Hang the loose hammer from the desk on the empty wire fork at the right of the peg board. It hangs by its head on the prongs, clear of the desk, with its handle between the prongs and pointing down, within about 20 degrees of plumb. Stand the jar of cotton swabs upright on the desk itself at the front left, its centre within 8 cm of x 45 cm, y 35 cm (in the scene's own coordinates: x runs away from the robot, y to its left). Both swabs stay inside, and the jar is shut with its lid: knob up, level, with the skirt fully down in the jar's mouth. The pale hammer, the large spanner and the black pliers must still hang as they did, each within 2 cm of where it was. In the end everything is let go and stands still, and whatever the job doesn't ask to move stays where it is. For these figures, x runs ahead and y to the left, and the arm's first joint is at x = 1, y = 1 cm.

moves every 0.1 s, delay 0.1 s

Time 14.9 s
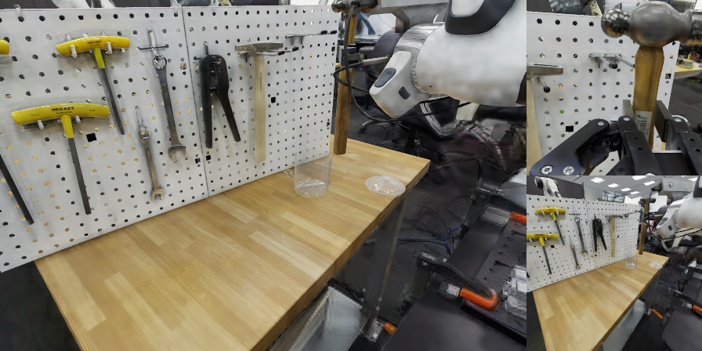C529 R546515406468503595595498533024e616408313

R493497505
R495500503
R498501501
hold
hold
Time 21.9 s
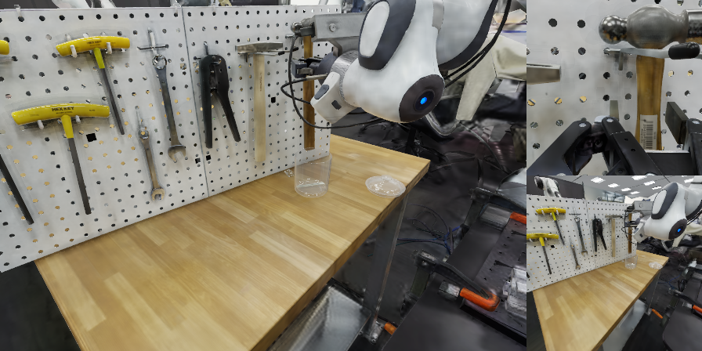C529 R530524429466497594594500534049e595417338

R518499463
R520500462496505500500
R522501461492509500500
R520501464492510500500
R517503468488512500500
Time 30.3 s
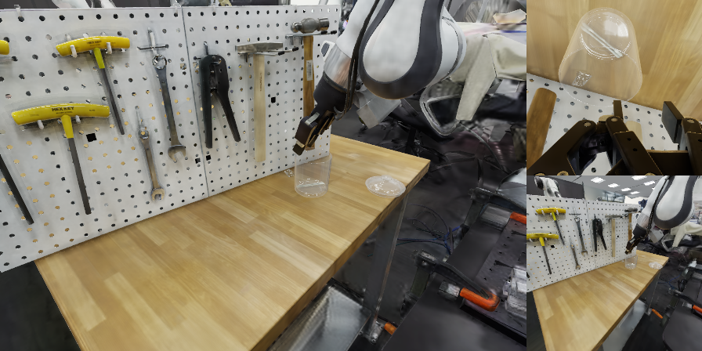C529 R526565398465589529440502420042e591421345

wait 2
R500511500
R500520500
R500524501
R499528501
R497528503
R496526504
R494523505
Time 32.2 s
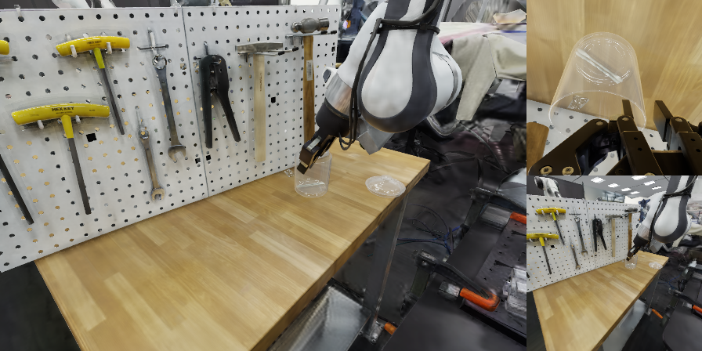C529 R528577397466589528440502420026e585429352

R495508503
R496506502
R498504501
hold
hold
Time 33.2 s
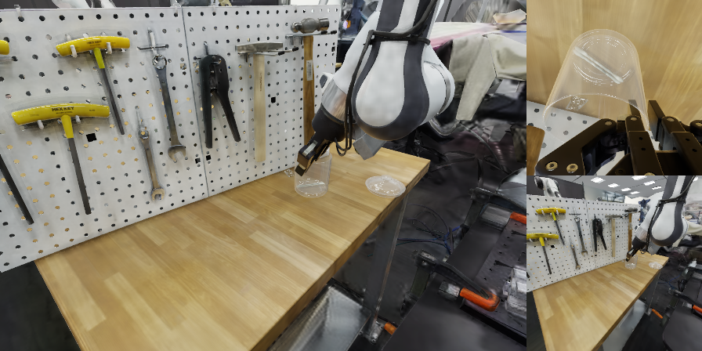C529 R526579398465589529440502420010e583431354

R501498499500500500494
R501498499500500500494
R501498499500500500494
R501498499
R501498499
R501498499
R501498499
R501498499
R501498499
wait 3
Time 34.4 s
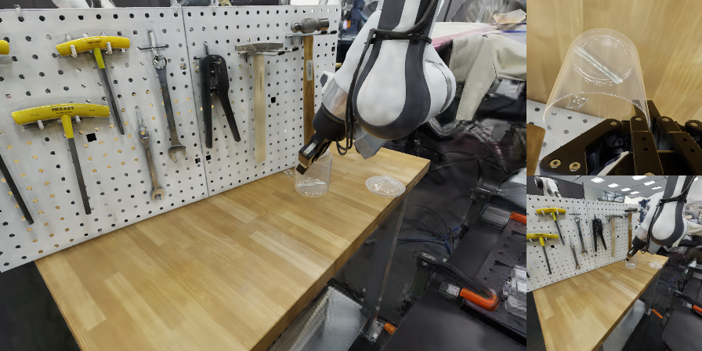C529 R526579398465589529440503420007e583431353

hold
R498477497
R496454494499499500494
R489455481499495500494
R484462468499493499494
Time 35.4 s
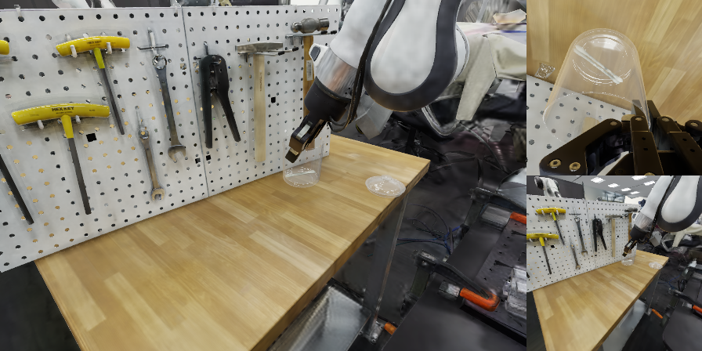C529 R518565383461589525451503413007e588421340

R482504469499493499494
R480504468499493499494
R479504467499492499494
R477505463499491499494
R481505470500493499494
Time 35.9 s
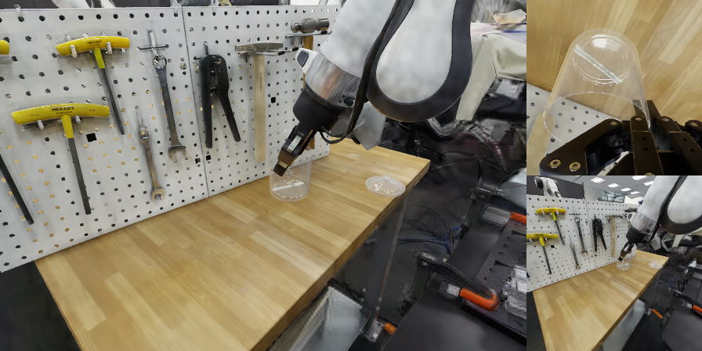C529 R510566370458589520461502408007e585421336

R479506469500492499494
R477507468500491499494
R473507465500490499494
R477507473500492499494
R475509471500491499494
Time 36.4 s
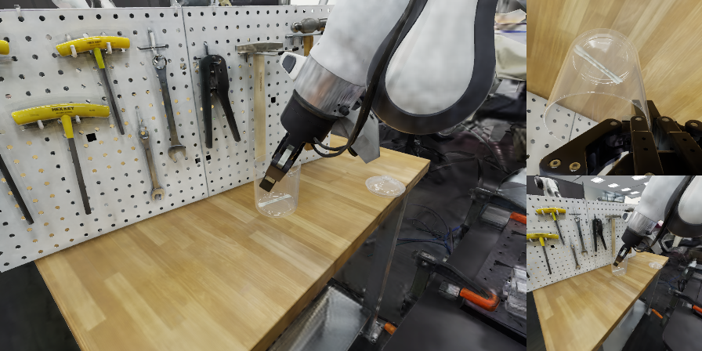C529 R504565356456589515470502404007e583421331

R473510469500491499494
R470511465500490499494
R474511471500492499494
R473512470500491498494
R473513469500491498494
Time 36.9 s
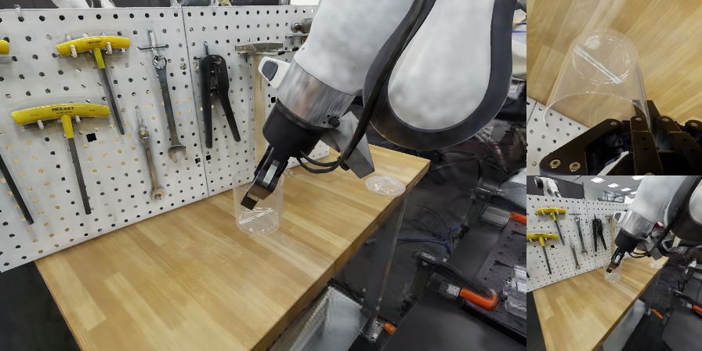C529 R497566344455589511481502402007e579422327

R471513467500490498494
R474513472500492499494
R479520480500494499494
R484525489500496499494
R487529494500497499494
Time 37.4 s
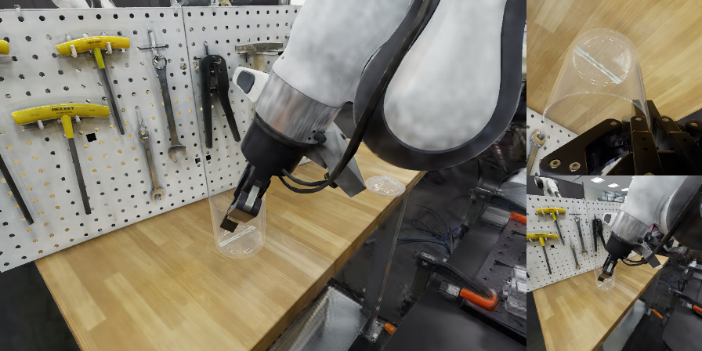C529 R491568333454589506490502401007e576424324

R487528497
R487525498
R487522498501498501494
R488520498
R488518498
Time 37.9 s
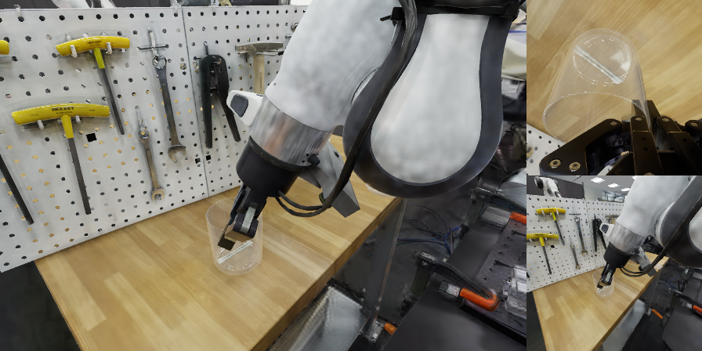C529 R489574331455589505492501400007e570428325

R489518499
R489517499
R490514501
R491512502
R492510503
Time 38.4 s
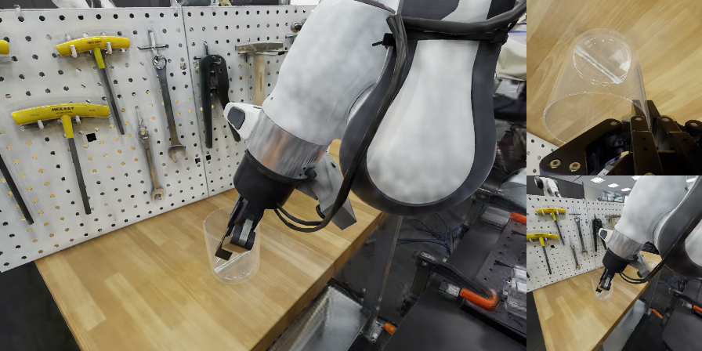C529 R489577330455589504493501400007e568431325

R492509504
R492508504
R492508503
R493508502
R495507501
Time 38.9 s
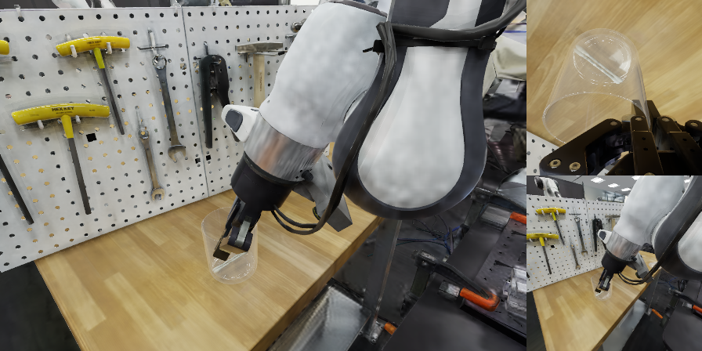C529 R487578330455589505493502400007e567432325

R497504500
hold
hold
R501499499
R502499499
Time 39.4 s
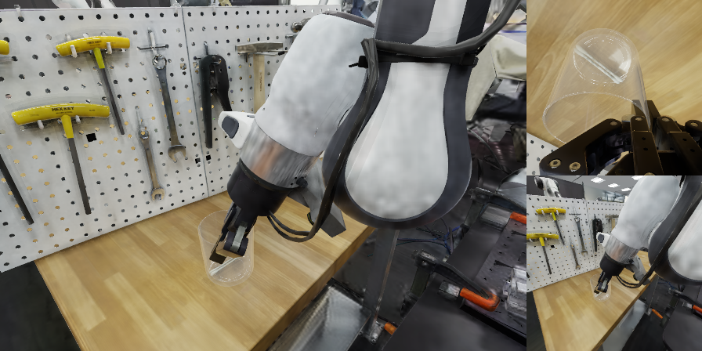C529 R486580330454589505493502400007e565434325

R502499499
R502499499
R502499499
R502499499
R502499500
R502499500
R502499500
R502499500
R502499500
R502499500
R502499500
R502499500
R502499500500499499526
R502499500500499499526
R501499501500499499525
R501499501500499499515
R500499501500499499507
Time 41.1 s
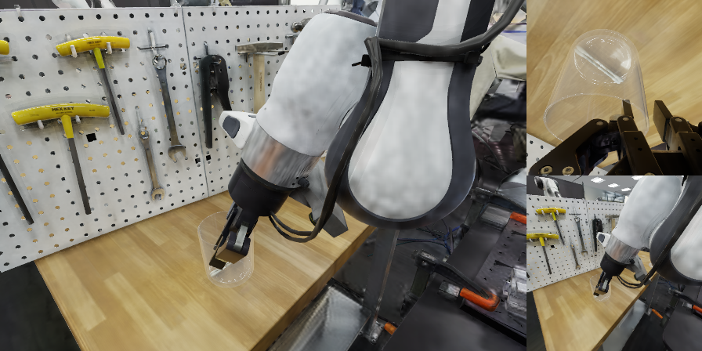C529 R487579330455589505493503400033e565433325

hold
hold
hold
hold
hold
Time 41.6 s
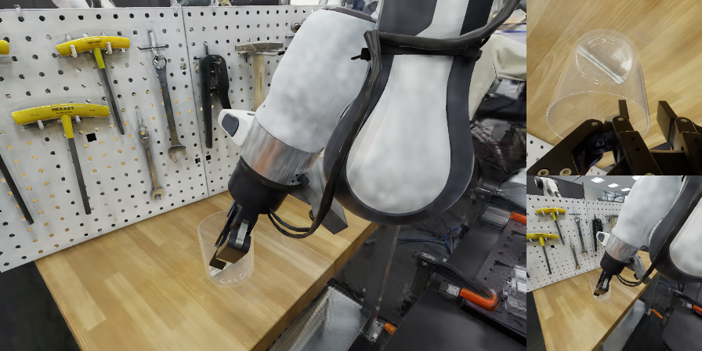C529 R487579331455589505494503400033e567432325

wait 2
R500479500
R500456500
R511451508
R524453516500502500500
R533465520
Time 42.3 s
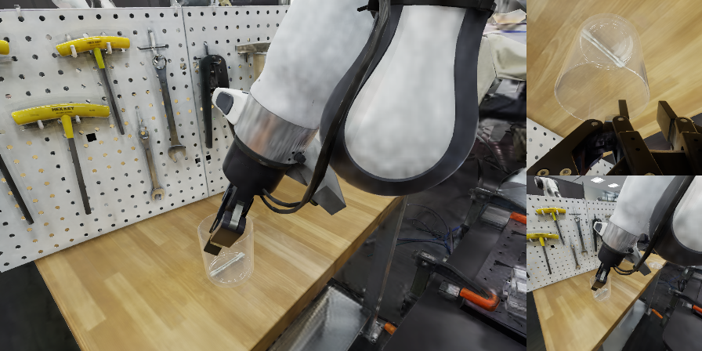C529 R486569332455589505494503400033e573426325

R541481524499505498500
R543491525498508498500
R542496525497511497500
R541498525497513497500
R540497524497514497500
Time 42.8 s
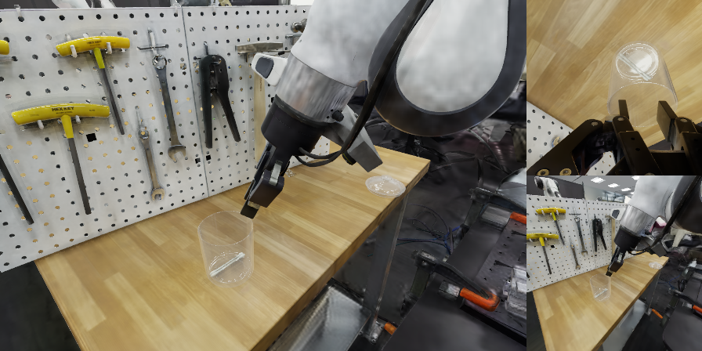C529 R500565343458590508488503401033e584419327

R539496524497514498500
R539495524496515498507
R539495526496515497507
R538495526497516497505
R538495526497516497500
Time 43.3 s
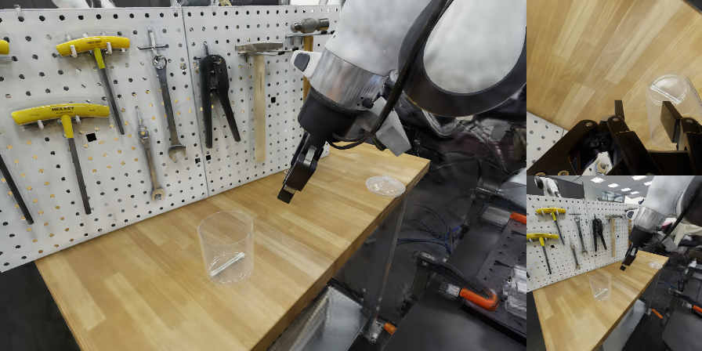C529 R515565354464593511473501404040e591416329

R537496525497516498500
R537496526497516498500
R537498527498516498500
R537499527498517498500
R536499526498516498500
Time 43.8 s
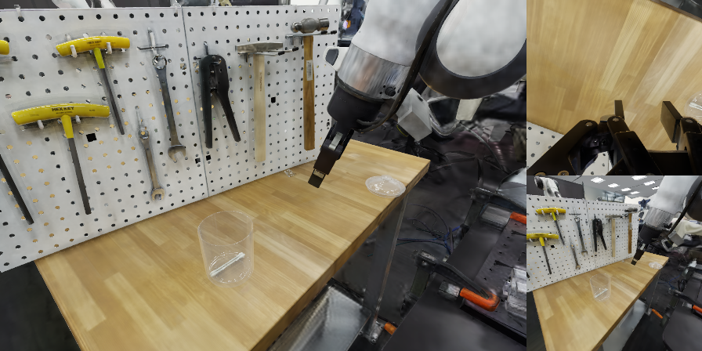C529 R532566366472595515455500411040e598414330

R536500527498517499506
R536501528498517499506
R536502528498517499500
R535504528499516500500
R534506528499516500500
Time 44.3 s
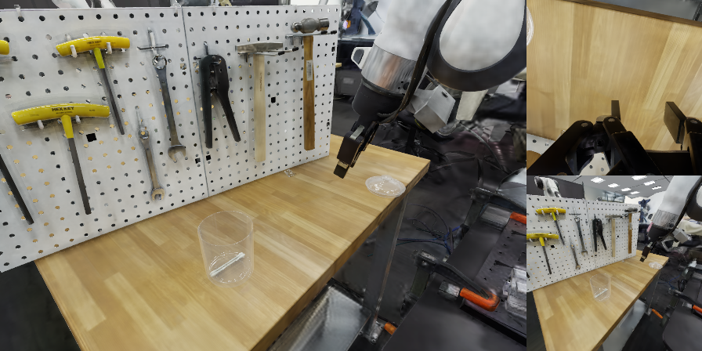C529 R546567376478596517440500420046e602413332

R534507528499516500500
R533509529499516501500
R533512529500516501500
R532515530500516502500
R531517530500516502500
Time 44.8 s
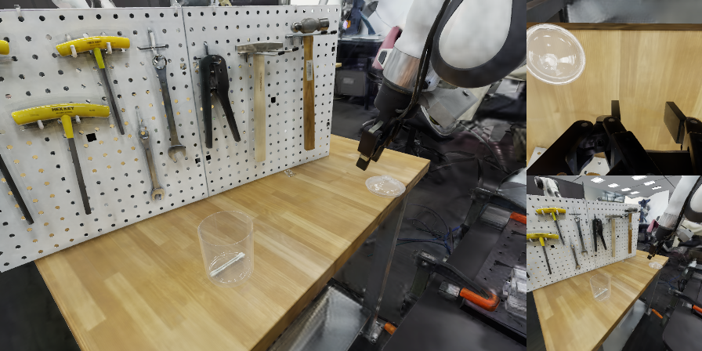C529 R561570387483597520427501432046e605414337

R531519530501516502500
R528519530501515502500
R518515524501512503500
R513514523501511503500
R510512521501510503500
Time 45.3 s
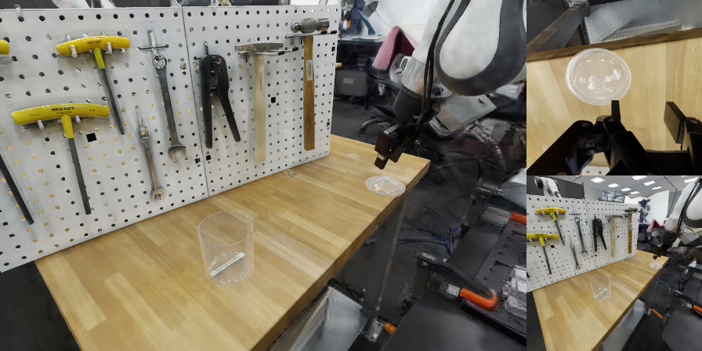C529 R574574394486597521418501443046e605416344

R509511521501509502500
R508511519501508502500
R506510518502507502500
R504509516502506502500
R503508514502506502500
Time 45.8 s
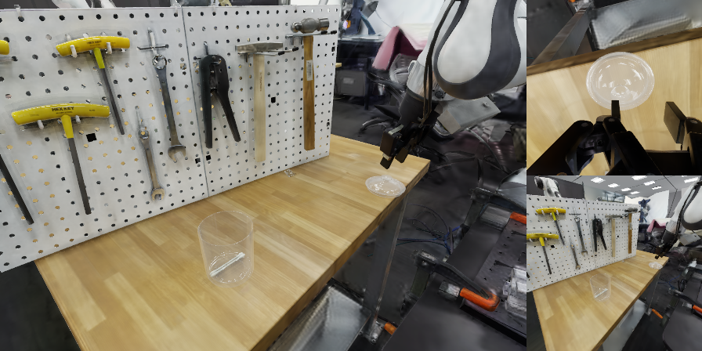C529 R579576399488597522414501449046e606418348

R502508514501506502500
R502507514501506502500
R502507514501506502500
R501506512502505502500
R499506510502504502500
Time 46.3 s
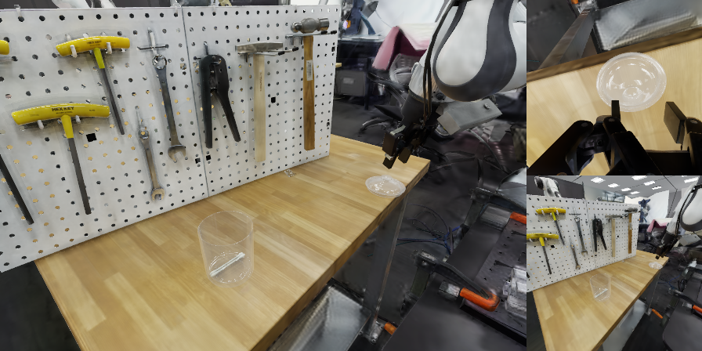C529 R581577401489597523412501452046e606419350

R497505509502503502500
R496505508501503502500
R496504508501503502500
R496504508501503502500
R496504507501502502500
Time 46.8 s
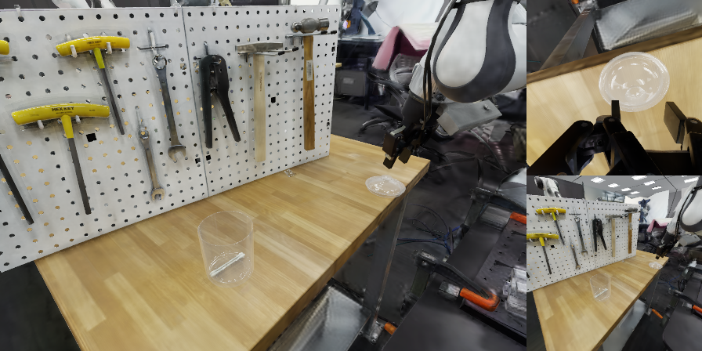C529 R581578402488597523412500453046e606420352

R498504505
R499503503
hold
hold
R499498499
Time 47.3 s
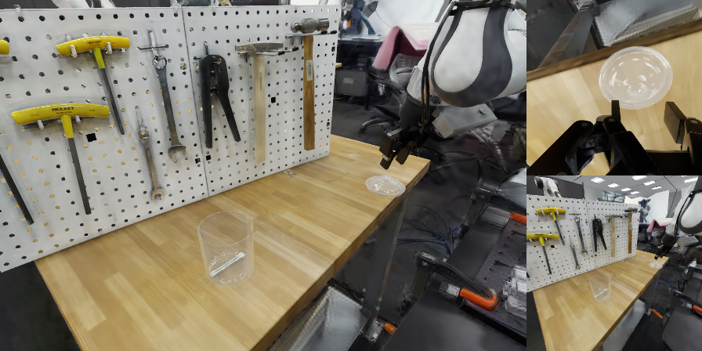C529 R580579403487596524411499455046e606421354

R500498499
R500498499
R500498499
R500498499
R500498499
R500498499
R500498499
R500498499
R500498499
R500498499
R500498499
R500499498
R501499498
R501500498
R500500498
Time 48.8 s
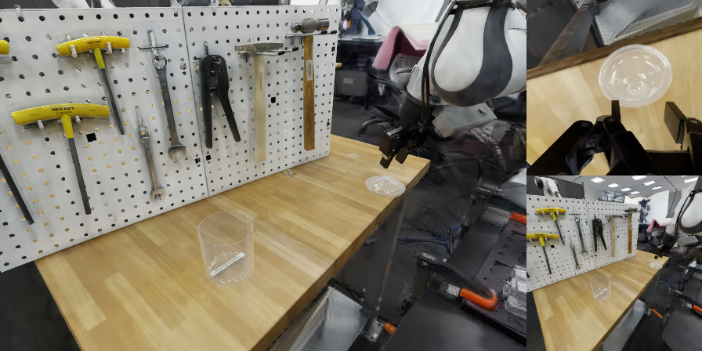C529 R580579403487596524411500454046e606421354

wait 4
R499509501
R498516503
R498519503
R497523505
R497524507
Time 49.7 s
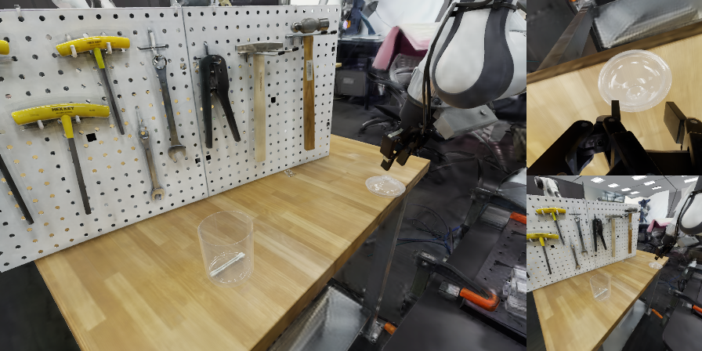C529 R581581402487596523411499454046e605422355

R496524508
R496523508
R497522508
R497518508
R497517508
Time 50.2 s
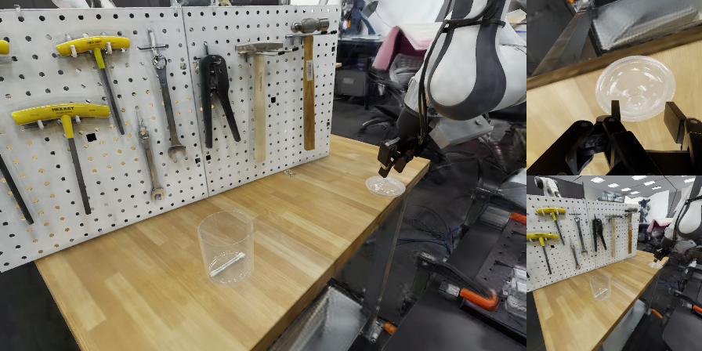C529 R580585402487596523411499455046e603426360

R498517508
R498516508
R498514507502500500492
R499512507502500499492
R499510506502500499495
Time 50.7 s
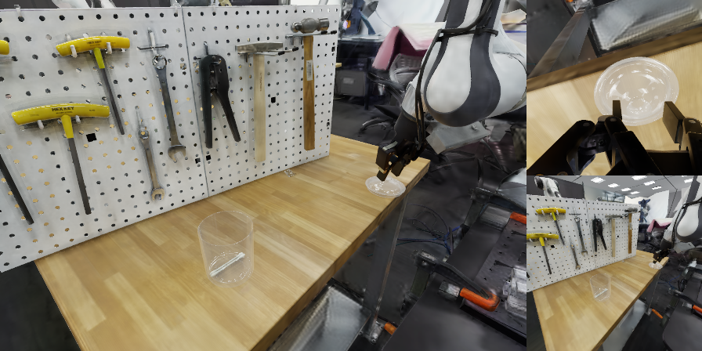C529 R579588403487596523411499455038e602428363

R500509506
R500509506
R501508505
R501507504
R501504503
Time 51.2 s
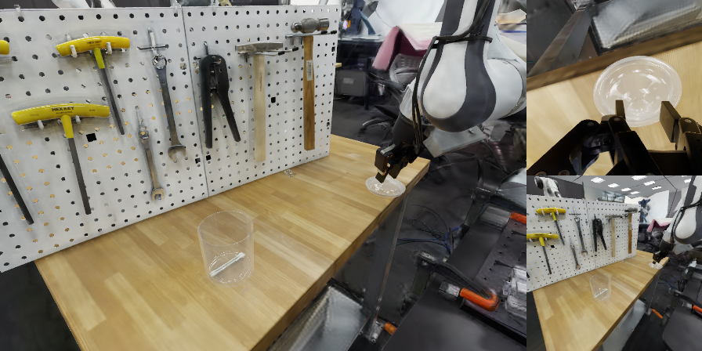C529 R579590404487596524411500455038e600430364

R501501502
hold
R501498500500499500462
R501498499500499500462
R501498499500499500465
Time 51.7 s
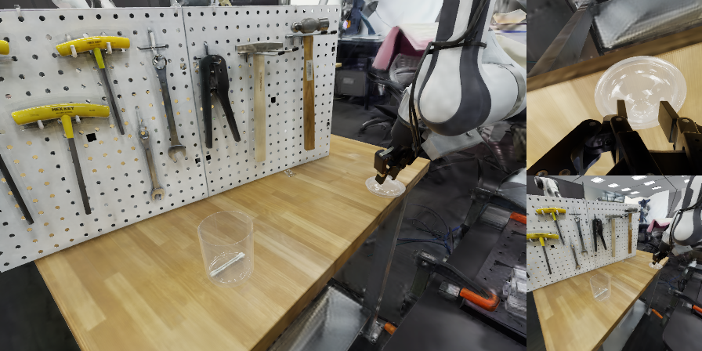C529 R579591405488596525411500455026e599431365

R501498498499500500474
R502500497499500500480
R502500497499500500480
R502500497499500500480
R502500497
R502500497
R502500497
R502500497
R501500497
R501500497
R500500498
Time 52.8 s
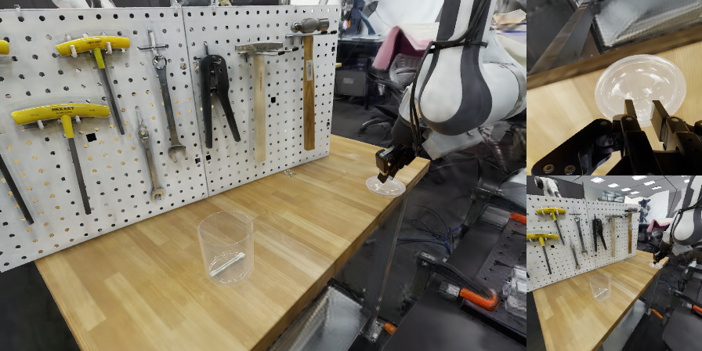C529 R579590405487596525411500455020e599431365

hold
hold
hold
hold
hold
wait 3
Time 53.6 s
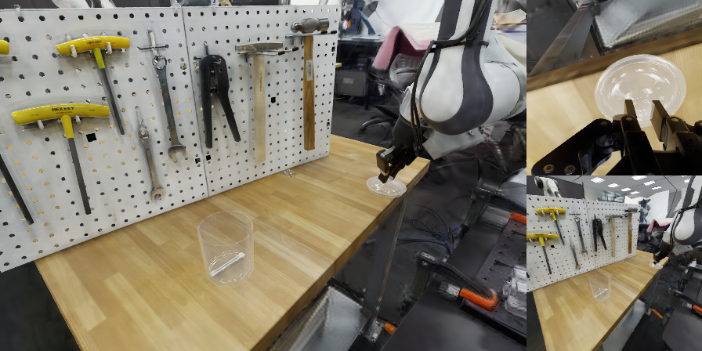C529 R580590405487596525411500454020e600430364

R499477499
R500455499
R485443491501495500490
R470436483502491501490
R461445476503488501490
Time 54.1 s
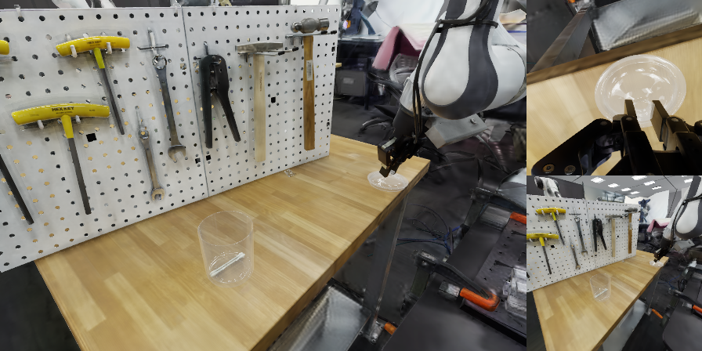C529 R577581402487597522413500451020e603423356

R457456473503487501490
R458467473503488501490
R459474475502489501490
R458477477502490502490
R457478479502490502490
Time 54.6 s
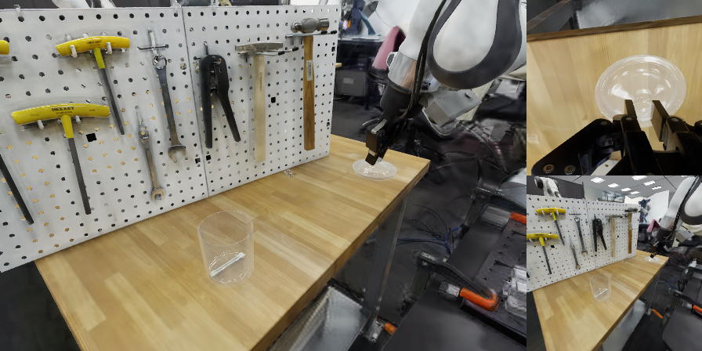C529 R562570391484597519424500435020e605414339

R456478479502490502490
R455478479502490502490
R454477478502490502490
R452478479501490502490
R450478479501491502490
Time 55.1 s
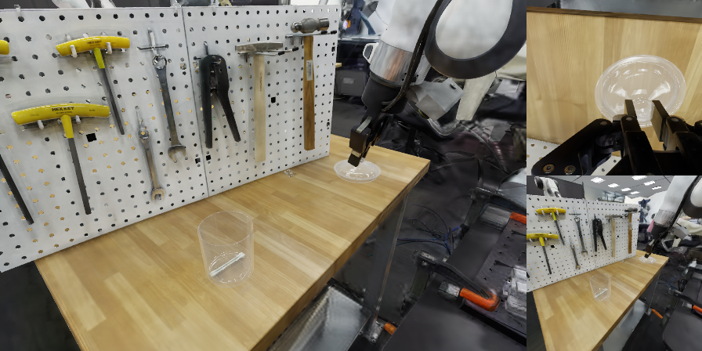C529 R549565380482597516436501423020e605412331

R449479479501491502490
R449480478500491502490
R448481477500491501490
R447481476500490501490
R447482477500490501490
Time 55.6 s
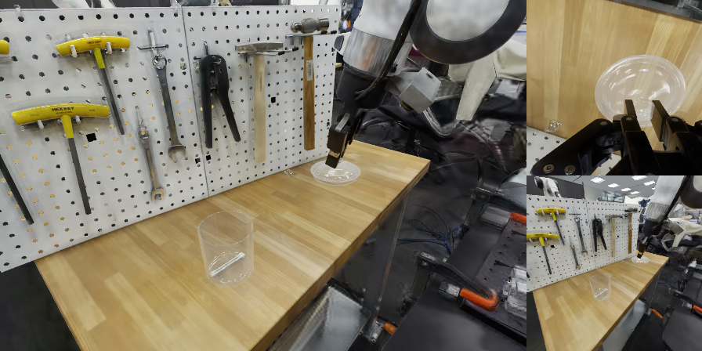C529 R535561370481597512449501414020e605411325

R447483476499490500490
R446484475499489500490
R446485474499489499490
R445487474499489499490
R445489473498489499490
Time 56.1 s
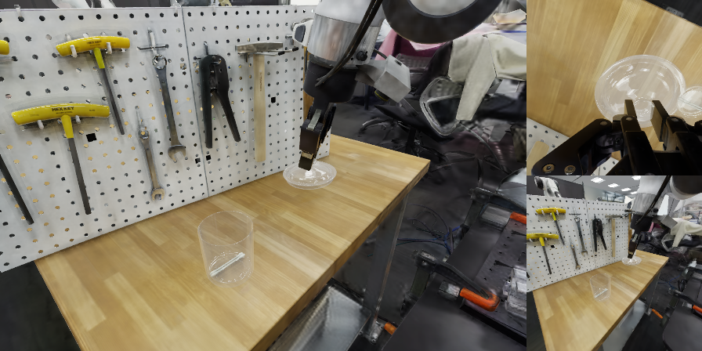C529 R521556360484598509464502407020e603411323

R443492472497491499490
R442495471497491499490
R441496470497492499490
R441499470497494500490
R441501469497497501490
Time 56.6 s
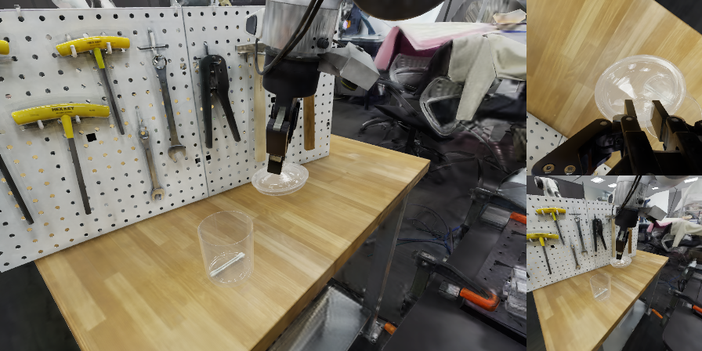C529 R506553350487599505478502402020e598412324

R444502471497498501490
R453503477
R462511484498501502490
R470517489498502502490
R475521492499503502490
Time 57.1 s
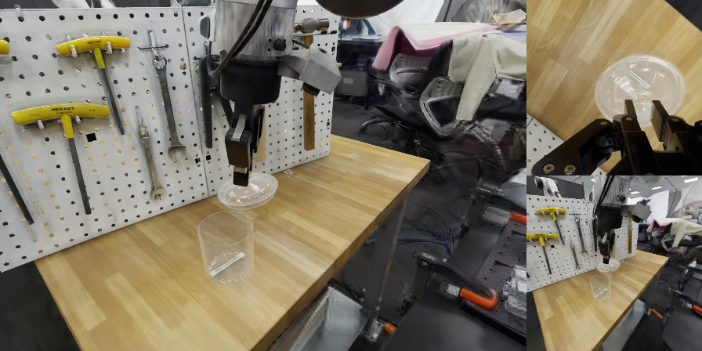C529 R496554343489599504483502402020e592415327

R476520494499503503490
R476517494499503504490
R476514494498503504490
R476513494499503504490
R476512495499503504490
